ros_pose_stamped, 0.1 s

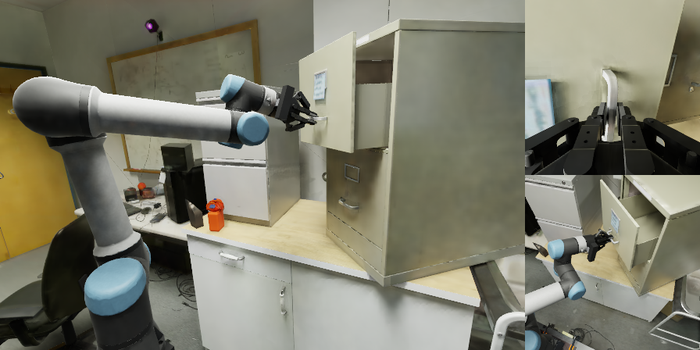R 574 -230 538, 79 -51 -34, -29 18 -94, 12. Camera -228 -553 563, 81 53 -23, 54 -84 -6
pose: {position: {x: 0.5736, y: -0.2300, z: 0.5381}, orientation: {x: -0.393, y: 0.719, z: -0.505, w: 0.272}}
gripper: {position: 0.0125}

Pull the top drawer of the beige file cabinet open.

pose: {position: {x: 0.5560, y: -0.2138, z: 0.5371}, orientation: {x: -0.392, y: 0.720, z: -0.505, w: 0.270}}
gripper: {position: 0.0000}
